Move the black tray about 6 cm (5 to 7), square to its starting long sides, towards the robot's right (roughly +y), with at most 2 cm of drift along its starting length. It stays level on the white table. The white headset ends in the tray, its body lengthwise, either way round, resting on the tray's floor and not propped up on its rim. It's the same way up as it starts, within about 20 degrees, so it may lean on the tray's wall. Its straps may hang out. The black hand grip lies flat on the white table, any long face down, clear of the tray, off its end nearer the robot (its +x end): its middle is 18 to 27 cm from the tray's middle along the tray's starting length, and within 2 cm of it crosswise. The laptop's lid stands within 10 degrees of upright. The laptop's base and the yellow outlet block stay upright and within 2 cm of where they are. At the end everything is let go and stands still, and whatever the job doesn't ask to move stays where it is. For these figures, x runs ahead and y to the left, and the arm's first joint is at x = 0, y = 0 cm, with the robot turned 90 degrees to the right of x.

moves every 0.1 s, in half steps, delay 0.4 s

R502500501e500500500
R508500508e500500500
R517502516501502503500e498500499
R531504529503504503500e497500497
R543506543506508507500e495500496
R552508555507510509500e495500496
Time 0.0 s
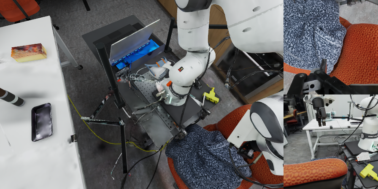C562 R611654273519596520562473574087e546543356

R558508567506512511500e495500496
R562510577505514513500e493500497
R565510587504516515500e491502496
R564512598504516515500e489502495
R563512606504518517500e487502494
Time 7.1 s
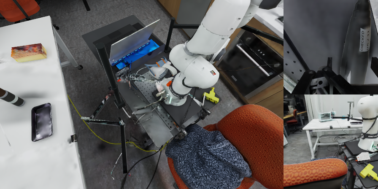C562 R601717394482596479596522518069e583549373

R503502499500500500460
R500502500500500500460
R498502499500500500460
R497502501500500500460
R497502501500500500460
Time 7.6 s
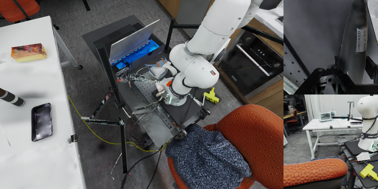C562 R602718394482596479596521517045e584549373

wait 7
R504478506
R510454511
R524408521
R536366527
R554330521
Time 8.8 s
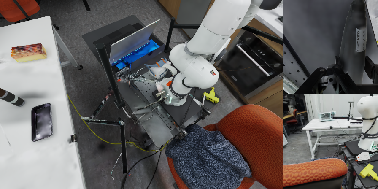C562 R603718394483596479596521518044e583549372

R563312515
R578312490504498500490
R586322472506498501490
R599340447506500501490
R607356429506500501490
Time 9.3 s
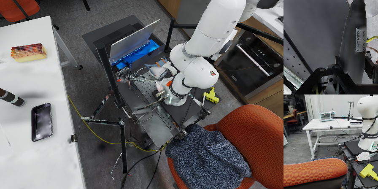C562 R609705399483596478597521516044e575545366

R608368407506498501490
R603376394506498502490
R588382379506496502490
R575386369506496502490
R550394354506496502490
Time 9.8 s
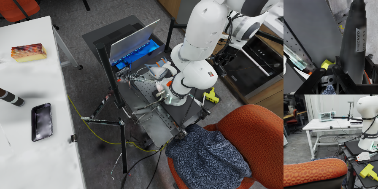C562 R630679392486597480598517513044e560542353

R532400346506496501490
R509410338506494501490
R491418335506494501490
R477428333508494501490
R467434335508494501490
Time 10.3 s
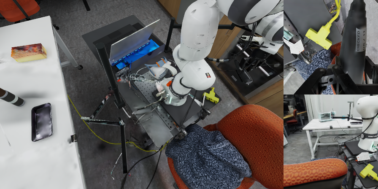C562 R650662367488597481598515510044e556542348

R455438337508494501490
R448440340509494500490
R433440344509494500490
R421442350511492500490
R405442358512492498490
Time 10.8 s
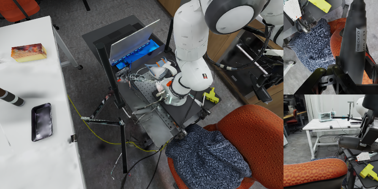C562 R652653332489597481599513508044e548543342

R393444366512492498490
R379446377511492496490
R368450388511492496490
R358454401511492496490
R350458413513492495490
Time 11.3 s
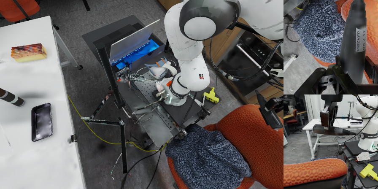C562 R642646298489598481599512507044e538545340

R347462420513492495490
R345464424511490494490
R362468436511490494490
R382470446512490492490
R412478466511490494490
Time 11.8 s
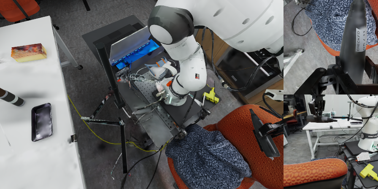C562 R618638271490598482599511504044e523550342

R436482481511488496490
R463490499510488498490
R483494510510488498490
R493496517510488498490
R496498520510488498490
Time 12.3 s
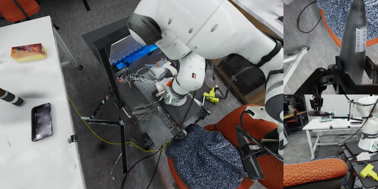C562 R594634255492598483600509503044e511556347

R496498520510488498490
R496498520510490498490
R499496517510492498490
R503496514508494497490
R508498512506496496490
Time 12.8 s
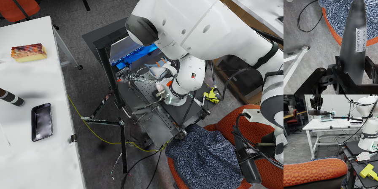C562 R591633253492598483600509504044e510557348

R508500508
R507500505
R504500502
hold
hold
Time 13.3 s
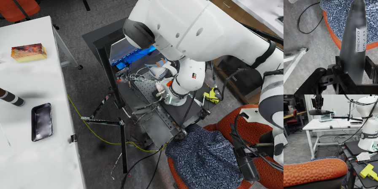C562 R590633255493599486599508509044e507559347

hold
R495500496e507494503
R487496490499504502490e511490509
R472492479499506502490e518486519
R452486466501510503490e528478530
R429480454500514504490e541470542
R409476443499516506490e555462550
R393472436499520506490e568454554
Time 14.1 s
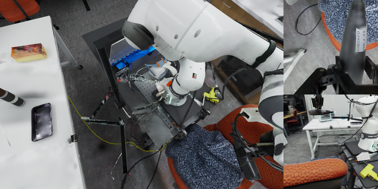C562 R591632255495599487599506508044e507560347

R381468433499522508490e583450554
R367464429498522510490e597446549
R355464426496524509490e610444539
R343464425496524509490e620444526
R329468426498526510490e625446509
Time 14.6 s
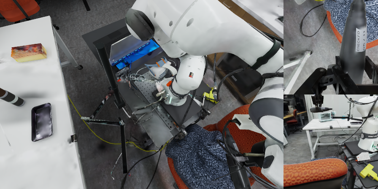C562 R577628248494599489600506500044e512556353

R314472430498526510490e627450488
R301476435500526511490e624454467
R289482443500526511490e617460446
R278490454500526511490e605468428
R267498464500526511490e591476411
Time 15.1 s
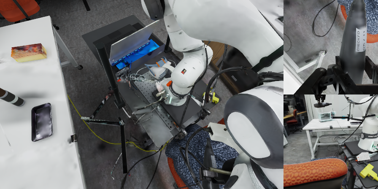C562 R548619238491599491598507484044e526549361

R259506478502524510490e571484398
R252514494502522510490e549492388
R247522510503522508490e525500382
R244532526501522507490e504508382
R243540543502520505490e480516385
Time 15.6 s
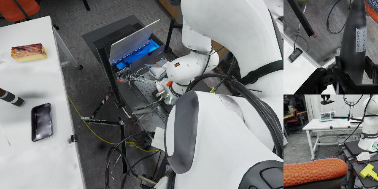C562 R508614233488599492594509468044e542544356

R247546560502518505490e459524393
R253552576502518505490e444530404
R264556591500516504490e429534417
R277560601498516504490e418538432
R294562609498514504490e414540447
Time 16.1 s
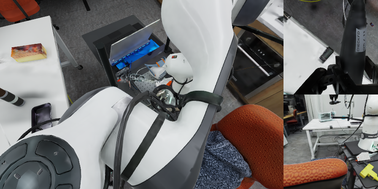C562 R463615241486599494589510455044e545544340

R312562612498514504490e413542460
R331562612498512504490e414540471
R352558606497512503490e418540482
R371554596497510503490e426536490
R392548582497508503490e434534495
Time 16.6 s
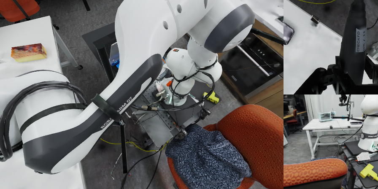C562 R423623261486599495584510447044e535548329

R415540565497506503490e446528498
R438532543498506504490e461522500
R457526523e472516499
R469520511
R475518507
